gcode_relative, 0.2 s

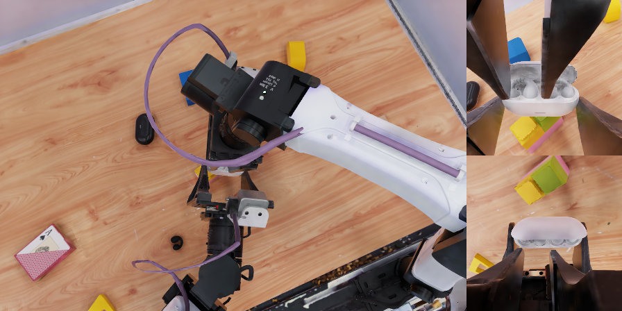R 307 -50 138, 19 18 -97, -41 -88 -24, 27. L 298 -51 107, 89 -45 1, -43 -86 -26, 68. Camera 157 -6 755, 24 -10 -96, -39 -92 0

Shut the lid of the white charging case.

T1 G91 G1 X11.9 Y-13.1 Z6.3 A1.4 B2.1 C0.5 S28.1
T2 G91 G1 X0.0 Y0.0 Z0.0 A0.0 B0.0 C0.0 S55.3
